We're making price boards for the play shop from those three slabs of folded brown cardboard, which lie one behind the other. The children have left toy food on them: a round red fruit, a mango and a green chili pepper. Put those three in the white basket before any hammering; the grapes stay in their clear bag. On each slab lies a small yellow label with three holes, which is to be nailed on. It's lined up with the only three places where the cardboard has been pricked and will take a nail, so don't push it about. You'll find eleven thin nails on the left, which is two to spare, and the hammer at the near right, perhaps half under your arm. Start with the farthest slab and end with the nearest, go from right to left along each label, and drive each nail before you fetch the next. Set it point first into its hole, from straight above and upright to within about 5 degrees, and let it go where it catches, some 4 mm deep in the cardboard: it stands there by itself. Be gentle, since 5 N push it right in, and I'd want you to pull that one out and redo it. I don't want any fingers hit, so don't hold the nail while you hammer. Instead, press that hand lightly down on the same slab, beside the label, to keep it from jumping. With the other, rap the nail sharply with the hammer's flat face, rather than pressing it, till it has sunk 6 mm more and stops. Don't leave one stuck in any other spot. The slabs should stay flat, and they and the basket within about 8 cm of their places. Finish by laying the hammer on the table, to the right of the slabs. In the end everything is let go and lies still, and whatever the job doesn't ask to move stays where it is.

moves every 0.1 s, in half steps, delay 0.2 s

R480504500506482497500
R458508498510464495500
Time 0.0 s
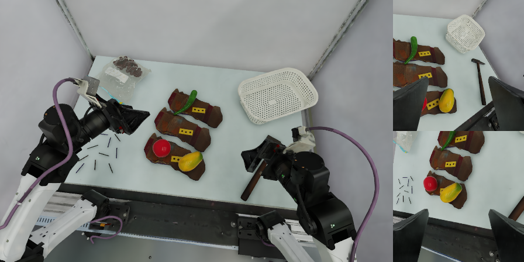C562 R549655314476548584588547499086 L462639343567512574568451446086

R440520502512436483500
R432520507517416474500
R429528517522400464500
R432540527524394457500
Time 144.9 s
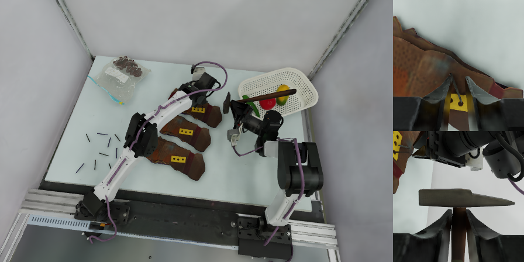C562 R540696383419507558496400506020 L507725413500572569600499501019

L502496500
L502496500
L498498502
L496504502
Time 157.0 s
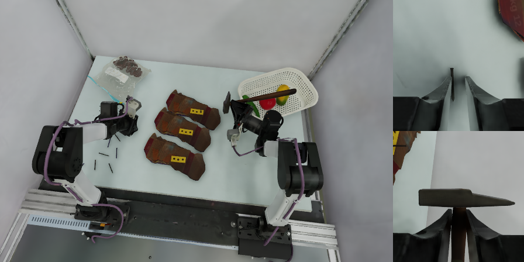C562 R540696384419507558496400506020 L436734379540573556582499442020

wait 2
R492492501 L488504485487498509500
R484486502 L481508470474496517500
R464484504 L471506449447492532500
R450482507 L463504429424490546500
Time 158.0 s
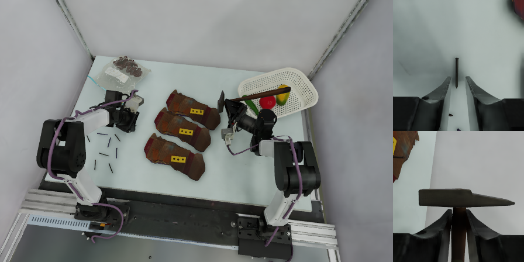C562 R533695384418507556495400505020 L433733377525591534584498445020

R483516512 L478470460425500552500
R487514511 L488470481438500545500
R491506509 L493480493453500535500
R495496507 L498486500465502530500
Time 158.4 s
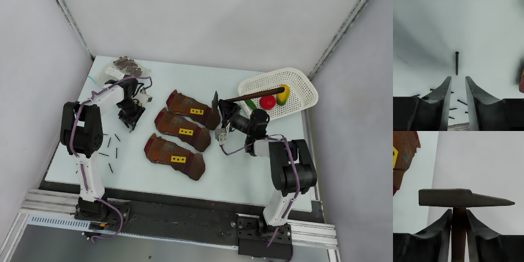C562 R528697384418508557495400507020 L433731378504600500584497445020

R494492505 L498492498476502523500
R494492505 L498494496482502518500
R494494505 L497492488487502513500
R494494503 L495490488491502511500
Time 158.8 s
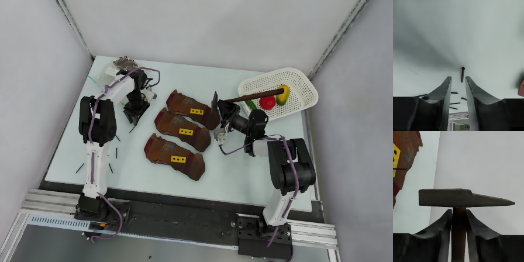C562 R528698385419508558495400507020 L435734384495599489584498445020

R496498502 L494486483491502509500
L494482483493502509500
L494482483493502509500
L494484484493502509500
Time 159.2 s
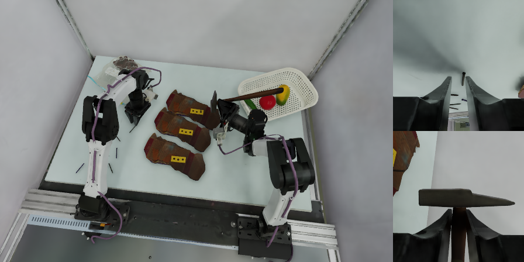C562 R527697385419507558495400506020 L435735385495599487583498445020

L494484483493502509500
L496484484493502509500
L497488486495500507500
L497492490496500504500
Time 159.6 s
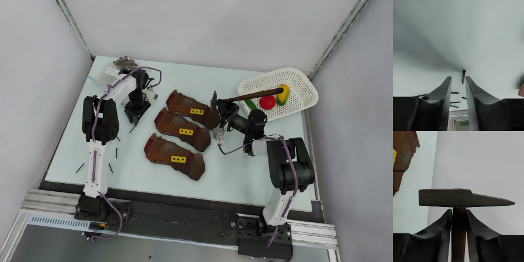C562 R527697385419507558495400506020 L435734384493599486583498445020

L497498494
hold
hold
hold
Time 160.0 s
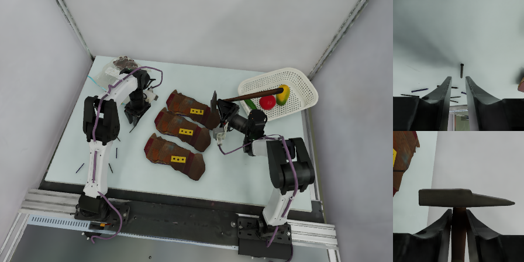C562 R527697385419507558495400506020 L434732383490598484583499444020

hold
L500504496
L497506490
L499506490
L499506492500500500500
L500500502
L500500504504500498500
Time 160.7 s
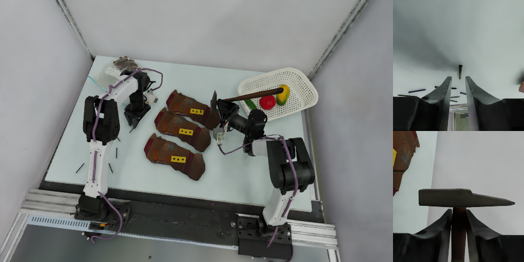C562 R527697385419507558495400506020 L434734381490598481583498444020

L500502504502500498500
L500504502
L500508500500500500500
L500510500
L500512500
L500516498498500500500
L500518498
L500520496496500500500
L500520496
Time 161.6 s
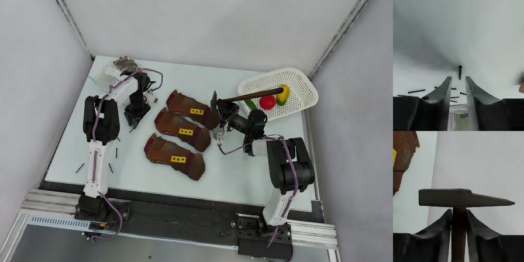C562 R527697385419507558495400506020 L434735381490598482583498444020

L500520496
L500518498496500500500
L500520496
L500522496
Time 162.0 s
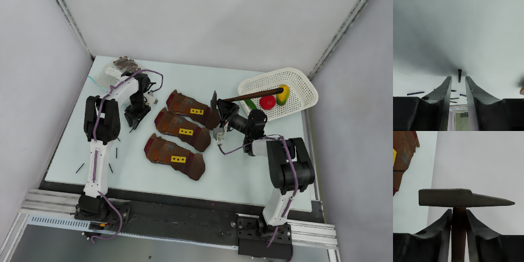C562 R527697385419507558495400506020 L434736380489597480583498444020

L500518496496500500500
L500500500500500500500
hold
hold
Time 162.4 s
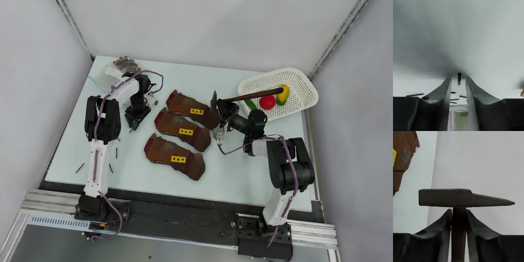C562 R527697385419507558495400506020 L434737380489597479583497444020

hold
L500502500500500500492
L500504498498500500492
L500504498498500500482
L500504500500500500487
L500504500500500500494
hold
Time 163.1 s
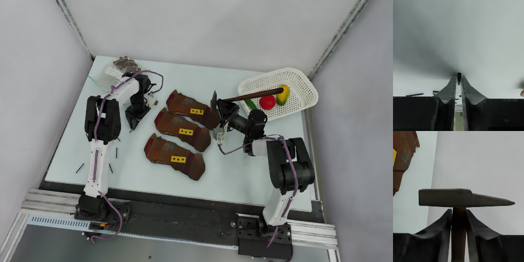C562 R527697385419507558495400506020 L434737380489597479583497445004

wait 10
L500488504504500500499
L503474508508500497499
L503452514514500497499
L504432520520500496499
L522418540535504486499
L540404560548506479499
L584390590569516463499
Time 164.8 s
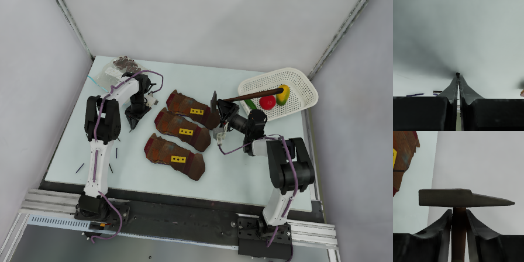C562 R527697385419507558495400506020 L434736381490598482583498445001

L620384612583524451499
L662374626598536438499
L689360635609542426499
L693352619609546422499
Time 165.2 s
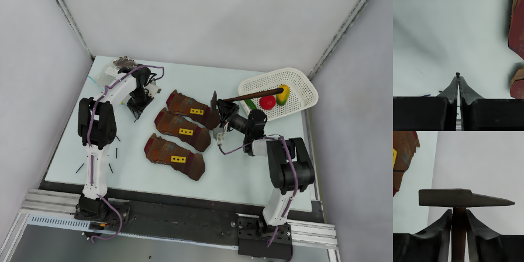C562 R527697385419507558495400506020 L442726390501600507581503441001

L690340605606548421499
L681334582602548419499
L678326566602550417499
L663340540594548418499
